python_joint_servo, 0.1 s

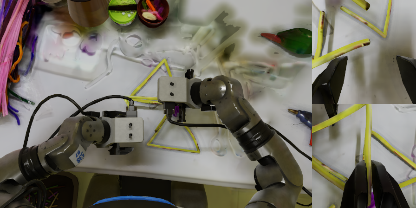R joints -39 -39 34 -3 8 28 61, 255 -44 66, 1 67 -74, 100 -2 -1, 5. L joints -34 49 -46 -38 -9 61 -45, 174 29 49, -2 -54 -84, -100 -1 2, 60. Camera 151 2 795, 12 -4 -99, 0 -100 4
right.servo_j([-0.683, -0.683, 0.591, -0.051, 0.146, 0.493, 1.072])
right.gripper.move(0.005)
left.servo_j([-0.601, 0.861, -0.811, -0.658, -0.159, 1.071, -0.784])
left.gripper.move(0.060)

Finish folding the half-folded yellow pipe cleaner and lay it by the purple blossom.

right.servo_j([-0.684, -0.676, 0.588, -0.037, 0.153, 0.471, 1.084])
right.gripper.move(0.000)
left.servo_j([-0.506, 0.976, -0.725, -0.710, -0.193, 0.964, -0.802])
